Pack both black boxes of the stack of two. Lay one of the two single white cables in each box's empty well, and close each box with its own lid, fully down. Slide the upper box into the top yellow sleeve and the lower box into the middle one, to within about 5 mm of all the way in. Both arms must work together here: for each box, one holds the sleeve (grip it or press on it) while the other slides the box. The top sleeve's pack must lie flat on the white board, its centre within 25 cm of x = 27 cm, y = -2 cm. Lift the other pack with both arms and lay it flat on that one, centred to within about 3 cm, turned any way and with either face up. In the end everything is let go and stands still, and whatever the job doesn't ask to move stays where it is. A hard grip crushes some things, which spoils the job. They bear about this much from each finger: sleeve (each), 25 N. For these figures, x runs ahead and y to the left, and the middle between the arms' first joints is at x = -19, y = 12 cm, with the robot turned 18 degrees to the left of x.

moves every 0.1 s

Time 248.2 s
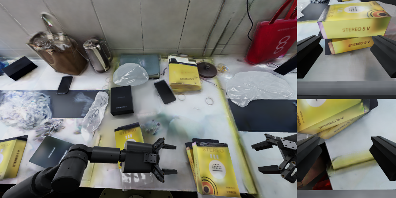C560 R596620255458590486533529590069e649544199 L527627254592540498494507400069e391604215

R502498501 L498499500
R501498500 L498499500
R501498500 L498499500
R502498500 L498499500
R502498500 L498499500
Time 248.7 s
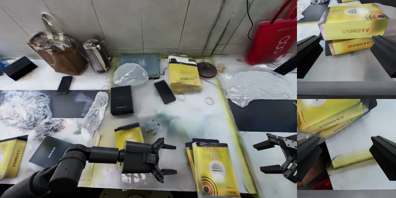C560 R597619255458590486533529590069e649544199 L526626254592540498494508400069e390604215

R501498501 L497499501
R501498501 L497499501
R501498500 L498499500
R501498500 L498499500
R501498500 L498499500
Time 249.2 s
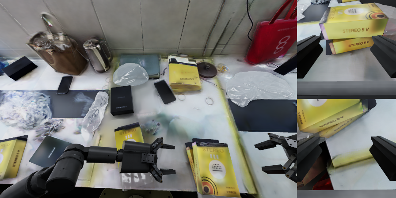C560 R598619255458590486533529590069e649544199 L525626254592540498494508400069e389604215

R501498500 L498499500
hold
hold
hold
hold
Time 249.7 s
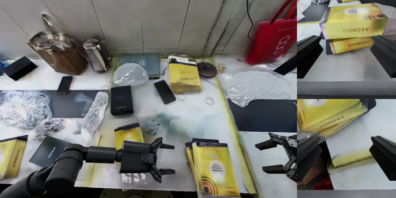C560 R598618255458590486533529590069e649544199 L524626254592540498494508400069e389604215

hold
hold
hold
hold
hold
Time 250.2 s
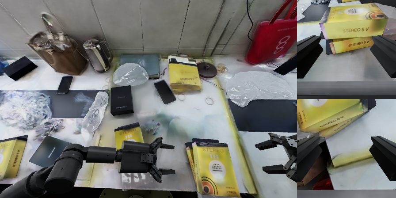C560 R598618255458590486533529590069e649544199 L524626254592540498494508400069e389604215

hold
hold
hold
hold
hold
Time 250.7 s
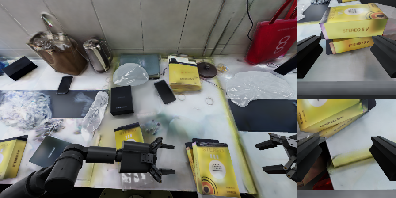C560 R598618255458590486533529590069e649543199 L524626254592540498494508400069e389604215

done
